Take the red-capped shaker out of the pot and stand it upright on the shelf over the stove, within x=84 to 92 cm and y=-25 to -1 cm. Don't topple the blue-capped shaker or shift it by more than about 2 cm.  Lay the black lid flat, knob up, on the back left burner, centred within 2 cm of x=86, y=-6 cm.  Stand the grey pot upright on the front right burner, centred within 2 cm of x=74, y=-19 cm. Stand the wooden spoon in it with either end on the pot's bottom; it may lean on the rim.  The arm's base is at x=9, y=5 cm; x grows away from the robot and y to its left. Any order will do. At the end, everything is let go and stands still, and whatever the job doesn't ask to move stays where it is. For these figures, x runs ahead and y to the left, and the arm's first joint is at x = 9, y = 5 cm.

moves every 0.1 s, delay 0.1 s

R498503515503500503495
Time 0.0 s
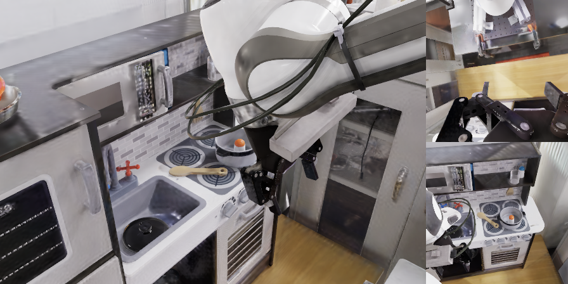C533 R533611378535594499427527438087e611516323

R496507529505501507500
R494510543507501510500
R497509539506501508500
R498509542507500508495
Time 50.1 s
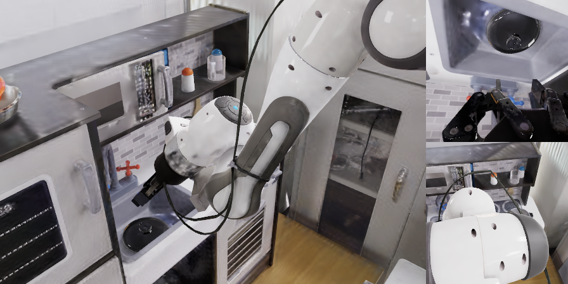C533 R456652430442577526459500409053e565534375

hold
R498499502
R498499502
R499499501
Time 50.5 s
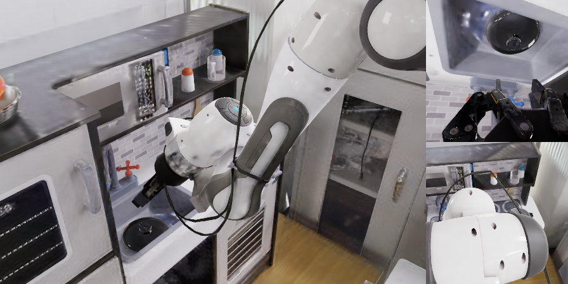C533 R456653430442577526459500409053e564535376

hold
hold
hold
R500515499
R499530498
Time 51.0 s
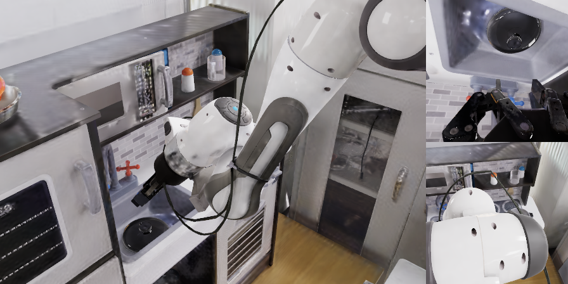C533 R456653430442577526459500409053e564535376

R498536497
R496540497
R496537499
R496531501
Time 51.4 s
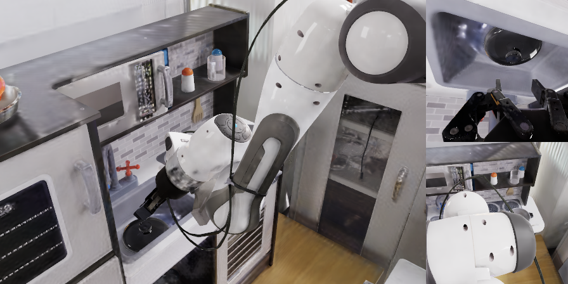C533 R456663428442578525461500408053e559540377

R496524502
R496519503
R497515504
R498512504
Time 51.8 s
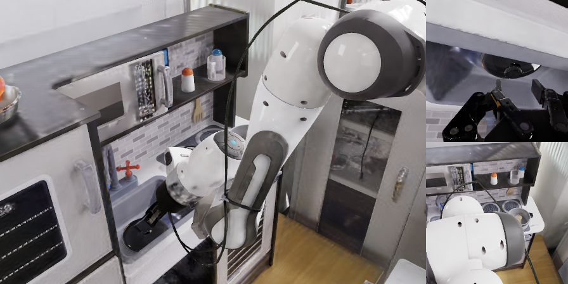C533 R455671428442578525461500408053e554545378

R498510504
R498509503
R498509503
R499509503
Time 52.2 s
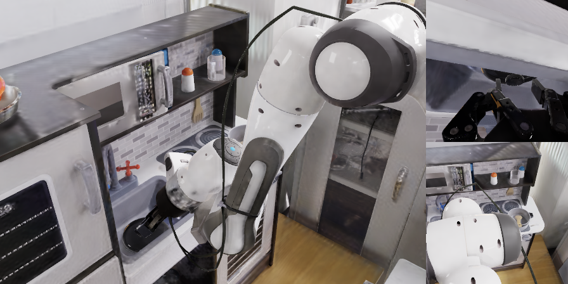C533 R455674428442577525461500408053e552548379

R499507503
R499504503
R499501503
R499499502
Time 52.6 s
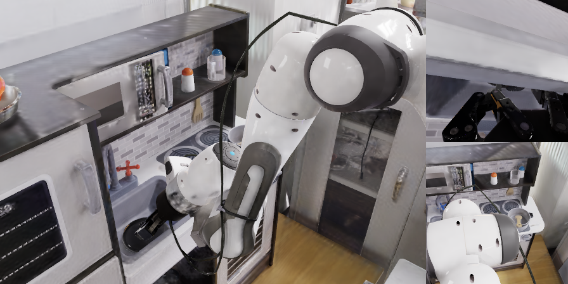C533 R455677428442577525461500408053e551549380

R500499502
hold
hold
hold
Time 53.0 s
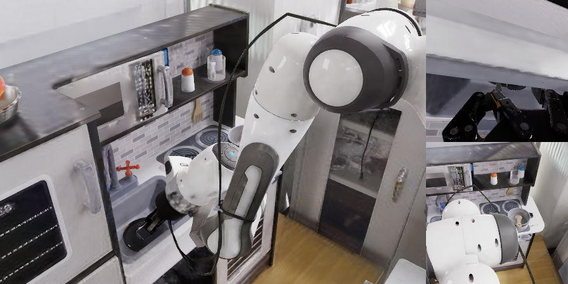C533 R455676429442577526460500408053e550550380

R501500500500500500460
R501500500500500500460
R501500499500500500460
R501500499500500500460
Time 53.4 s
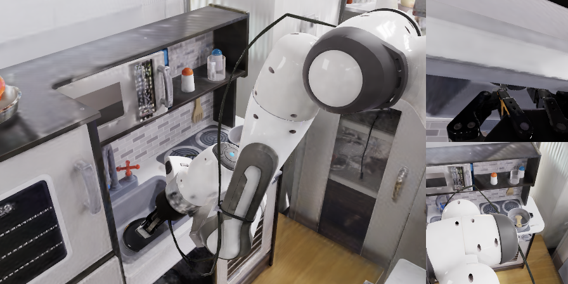C533 R455676429442577526459500409035e550550380

R501500499500500499470
R501500499500500499470
R501500499500500499470
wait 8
R500485500
R500471501499501500490
R500450501499503500490
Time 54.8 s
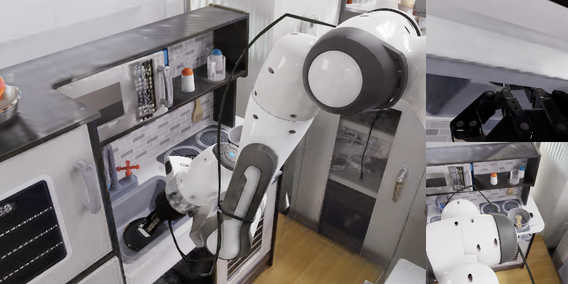C533 R454676429441577526459501409030e551549379

R501434500499505499490
R506424500498507498490
R511419500497509498490
R523439509497510498490
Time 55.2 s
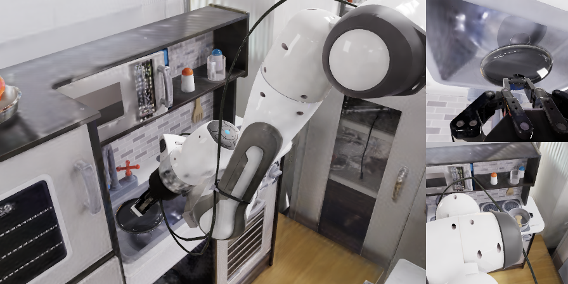C533 R452660432441575530456502410030e555541375

R533461519497511498490
R540482526497511498490
R542496533497511498490
R540502536497511499490
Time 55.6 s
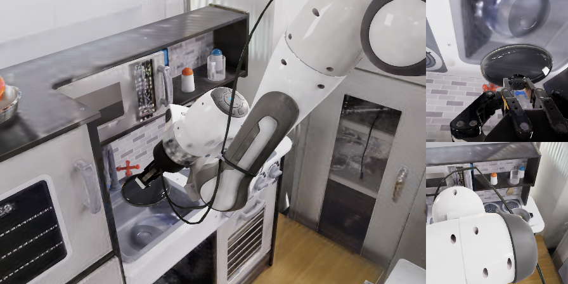C533 R458647438445576535449502414030e563533370

R537502537497511499490
R526500525498508500490
R523500525498508500490
R523502528498508500490
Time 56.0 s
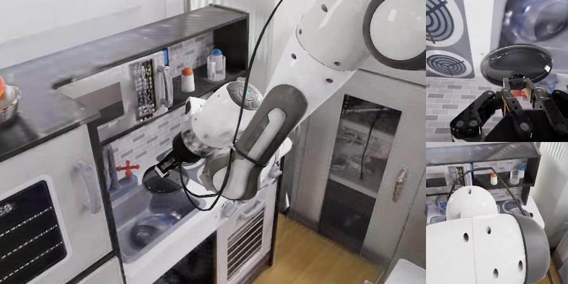C533 R468648449448576539441502419030e566532373

R525503534498509500490
R520503528498508500490
R519504532498508500490
R517504535498508501490
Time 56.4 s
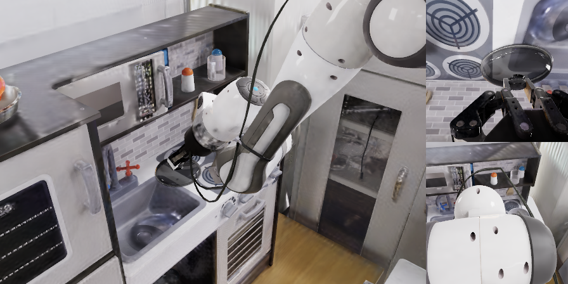C533 R475648457452576542436502423030e567533375

R517505539498509501490
R513505534498508501490
R511505531498507501490
R508504527498506500490
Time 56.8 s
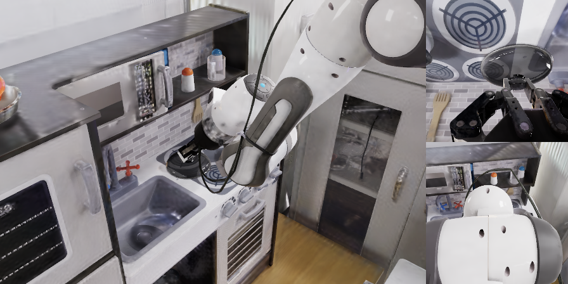C533 R481649466454576546431502428030e568534378

R507504525498506500490
R506503523498505500490
R505503520498505501490
R504503518498504501490
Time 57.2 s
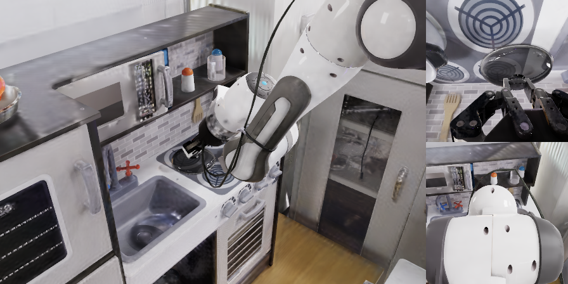C533 R484650472456576547428502430030e568535380

R503503516498504501490
R502502515498504501490
R502502514498504500490
R502502514498504500490
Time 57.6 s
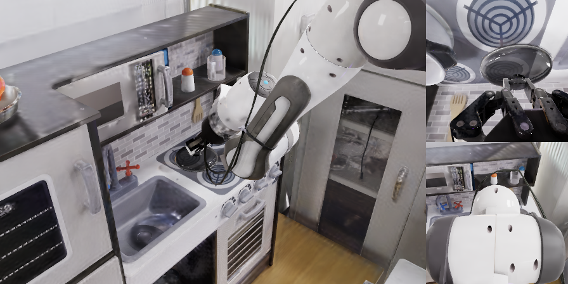C533 R485651475457576548427501432030e568536381

R501501512498503500490
R500501510498503500490
R500501507
R500501506
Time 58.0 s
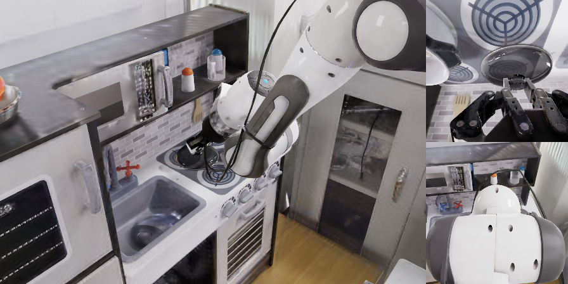C533 R486651477458576549426501433030e568537382

R500501506
R500501506
R499500505
R499500504
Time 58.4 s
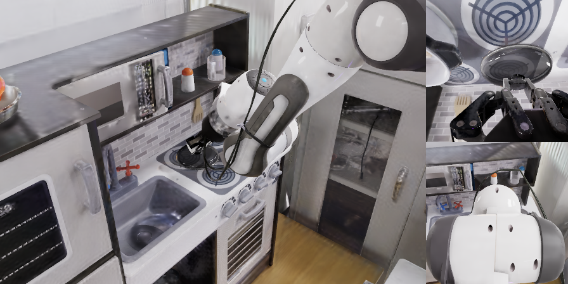C533 R486651478458577549425501434030e568537382

R499501502
hold
hold
R499500498
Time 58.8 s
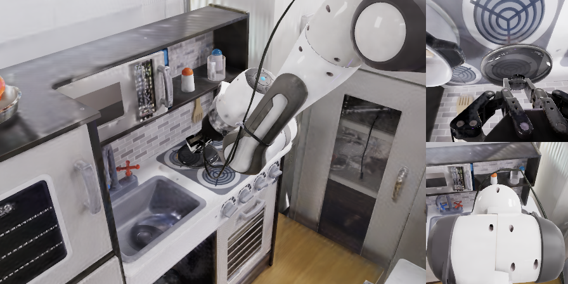C533 R486651479459577549424500435030e568537382

R499499498
R499499498
hold
hold
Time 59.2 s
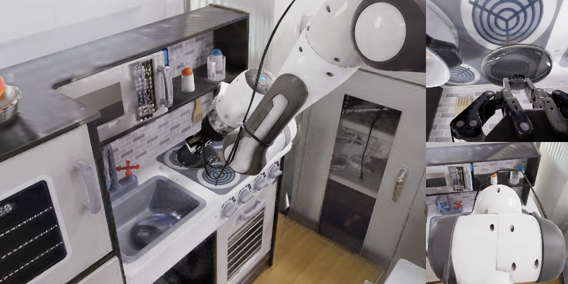C533 R486652479459577548424500435030e568538383

R494504508
R489507515
R486510520
R485512522
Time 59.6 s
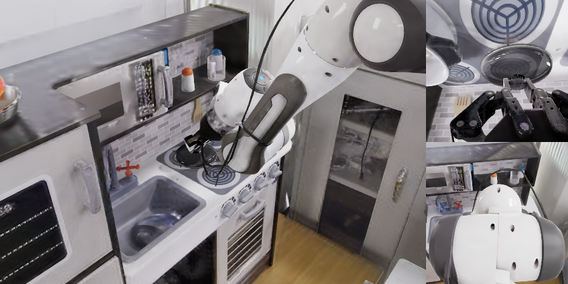C533 R485652480459577548424500435030e568539384

R487512518
R489512515
R491511512
R492510510
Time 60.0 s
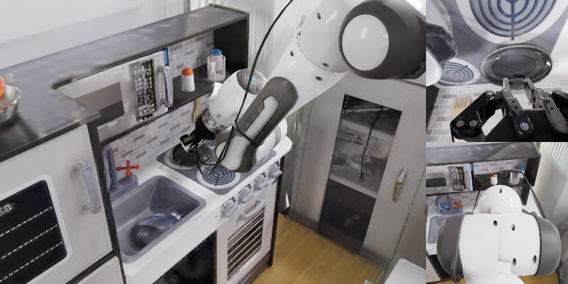C533 R482655485459577548424500435030e566543387

R493509508
R493509508
R494509507
R494509507
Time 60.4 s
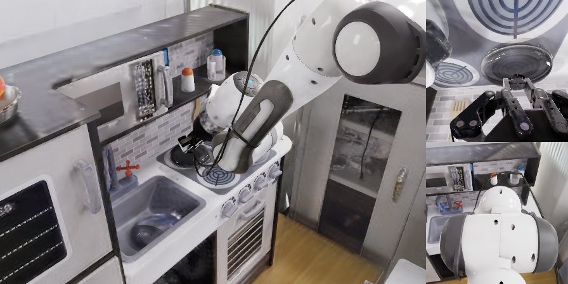C533 R480657487459577548424500435030e565546389

R495507505
R496505504
R497503502
R498502501
